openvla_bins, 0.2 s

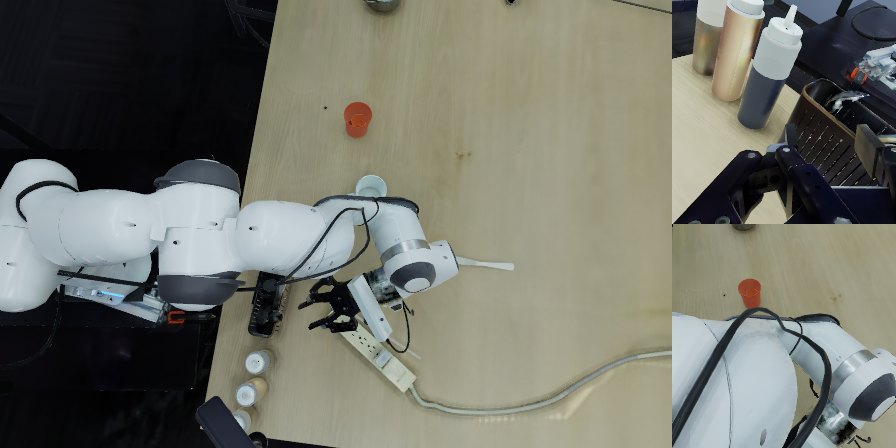R -62 204 1006, -87 41 26, -45 -88 -12, 47. Camera 1166, 0 -24 -97

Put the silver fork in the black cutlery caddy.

143 123 134 149 122 109 139
